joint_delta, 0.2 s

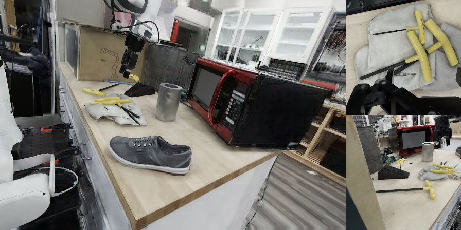R joints 0 -9 1 -134 3 110 12, 409 21 162, -26 4 -96, 21 98 -2, 88. Camera 127 -662 311, 61 70 -37, 78 -59 19

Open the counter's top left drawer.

R509494512487495512500500
